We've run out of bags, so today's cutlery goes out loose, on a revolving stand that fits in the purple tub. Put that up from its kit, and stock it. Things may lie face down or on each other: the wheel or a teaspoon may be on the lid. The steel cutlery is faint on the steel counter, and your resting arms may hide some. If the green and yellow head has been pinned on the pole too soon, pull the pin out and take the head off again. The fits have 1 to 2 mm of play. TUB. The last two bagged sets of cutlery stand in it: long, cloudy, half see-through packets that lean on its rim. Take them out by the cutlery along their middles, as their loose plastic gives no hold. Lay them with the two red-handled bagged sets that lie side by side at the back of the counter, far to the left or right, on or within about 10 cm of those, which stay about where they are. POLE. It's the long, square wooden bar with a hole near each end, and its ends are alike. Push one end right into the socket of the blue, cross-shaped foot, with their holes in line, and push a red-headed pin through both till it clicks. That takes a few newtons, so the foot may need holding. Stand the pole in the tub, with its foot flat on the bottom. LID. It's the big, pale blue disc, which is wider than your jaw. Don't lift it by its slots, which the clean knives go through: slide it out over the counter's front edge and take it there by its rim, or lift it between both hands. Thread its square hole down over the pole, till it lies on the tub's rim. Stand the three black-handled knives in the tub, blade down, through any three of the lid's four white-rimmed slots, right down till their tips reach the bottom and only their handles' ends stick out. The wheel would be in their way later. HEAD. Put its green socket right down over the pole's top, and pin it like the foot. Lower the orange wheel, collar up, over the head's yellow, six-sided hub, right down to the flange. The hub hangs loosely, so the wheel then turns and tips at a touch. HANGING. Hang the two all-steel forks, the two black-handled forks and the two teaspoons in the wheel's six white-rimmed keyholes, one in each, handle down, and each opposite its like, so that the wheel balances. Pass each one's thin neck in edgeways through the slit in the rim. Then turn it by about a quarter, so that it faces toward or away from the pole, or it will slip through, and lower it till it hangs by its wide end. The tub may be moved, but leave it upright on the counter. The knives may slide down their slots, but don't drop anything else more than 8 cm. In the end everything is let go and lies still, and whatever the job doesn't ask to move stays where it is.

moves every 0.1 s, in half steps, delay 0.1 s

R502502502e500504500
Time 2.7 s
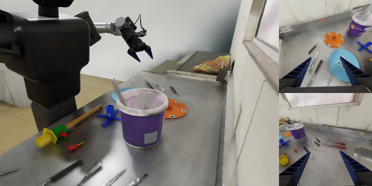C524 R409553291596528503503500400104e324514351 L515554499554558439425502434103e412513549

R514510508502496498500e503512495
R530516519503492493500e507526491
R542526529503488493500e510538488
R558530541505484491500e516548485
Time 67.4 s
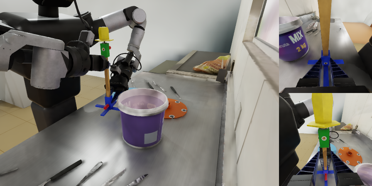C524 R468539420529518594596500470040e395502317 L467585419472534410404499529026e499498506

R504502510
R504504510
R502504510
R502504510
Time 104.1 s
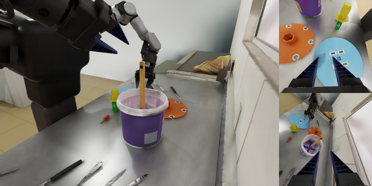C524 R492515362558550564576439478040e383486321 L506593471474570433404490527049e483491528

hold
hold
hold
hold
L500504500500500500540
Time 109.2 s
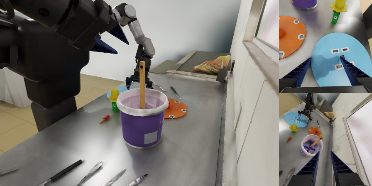C524 R492515362558550564576439478040e383486321 L497601474475570433404491526103e481493531

L483500505
L482500503
L482500503
L481498505
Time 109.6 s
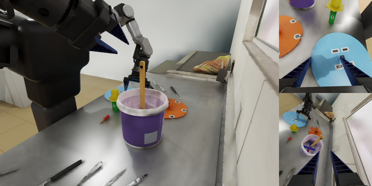C524 R492515362558550564576439478040e383486321 L493602475475570433404491526103e478493534

L483498505
L484500503
L482500503
L482500503
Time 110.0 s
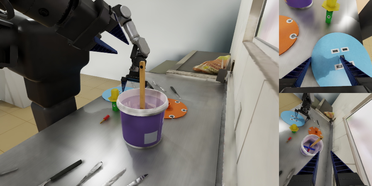C524 R492515362558550564576439478040e383486321 L489602476475570433404491526103e473495539

L482498503e480508514
L480498503
L481500505
L481500505
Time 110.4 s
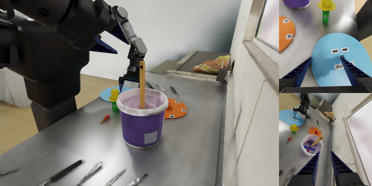C524 R492515362558550564576439478040e383486321 L485601477475570433404491526103e468496542

L483500505
L482500503
L492482501498502500460
L504466499498500500460
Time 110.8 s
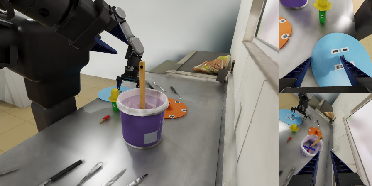C524 R492515362558550564576439478040e383486321 L482601478475570433404491526096e463497544

L514454498500500498460
L513446496500500500465
L510466496500500500478
L504492499500502498492
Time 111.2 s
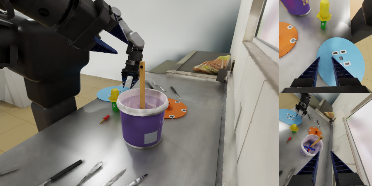C524 R492515362558550564576439478040e383486321 L484592477475570433404491526040e458497547

hold
hold
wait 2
L490498514498488512500e485502507
L465492544493456540500e452510516
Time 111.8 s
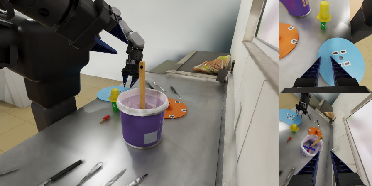C524 R492515362558550564576439478040e383486321 L484591478474569432404489526036e455497547

L441482573485422569500e411518525
L430468587474404586500e386524523
L439454581463404579500e380524512
L453456569464418561500e395520502
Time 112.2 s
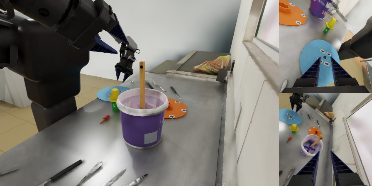C524 R492515362558550564576439478040e383486321 L472584491490545411421442480036e439500551

L472472547476446537500e433510497
L489492520490478514500e475504498
L499500504
hold
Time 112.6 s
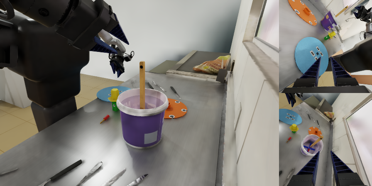C524 R492515362558550564576439478040e383486321 L467579499511531406446422468036e426503551

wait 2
L496508511500492510500e496502501
L480528538498470535500e484508499
L456552566496448560500e467514497
L434566578496438572500e461518495
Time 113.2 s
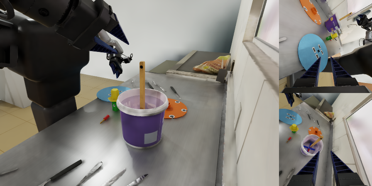C524 R492515362558550564576439478040e383486321 L464583504519532407466414463036e424504551

L428562569495442568500e463516494
L445540546496462545500e475512496
L475516518499486516500e491506497
L496504503
